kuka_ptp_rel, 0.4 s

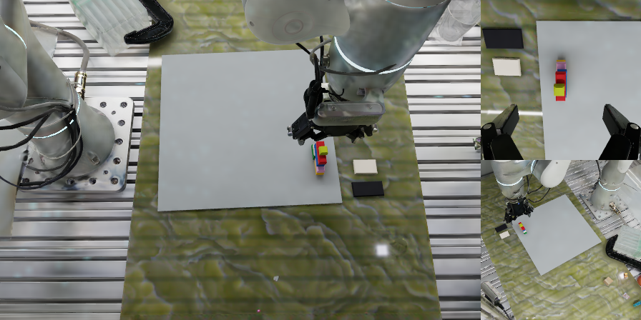R joints 11 -17 -4 123 2 50 93, 519 -40 100, 0 0 -100, -100 -4 0, 91. Camera 356 -357 827, 0 36 -93, 100 0 -1

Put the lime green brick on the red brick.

PTP_REL {A1 5.51, A2 11.99, A3 4.10, A4 0.57, A5 -2.00, A6 -11.25, A7 11.19}
GRIP(89.6)
